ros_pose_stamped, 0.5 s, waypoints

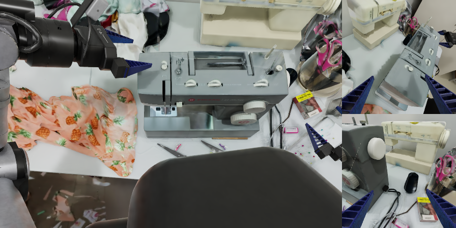R 243 -428 203, 91 33 -26, 34 -94 0, 103. L 433 52 342, 15 -84 -52, -86 -37 35, 103. Camera 136 15 850, 26 -3 -97, -13 -99 0
right_pose: {position: {x: 0.2434, y: -0.4285, z: 0.2035}, orientation: {x: -0.782, y: -0.136, z: -0.600, w: 0.105}}
right_gripper: {position: 0.1034}
left_pose: {position: {x: 0.4325, y: 0.0518, z: 0.3418}, orientation: {x: 0.772, y: -0.407, z: 0.298, w: 0.386}}
left_gripper: {position: 0.1034}

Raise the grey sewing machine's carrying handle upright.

left_pose: {position: {x: 0.4202, y: -0.1101, z: 0.3581}, orientation: {x: 0.717, y: -0.515, z: 0.175, w: 0.436}}
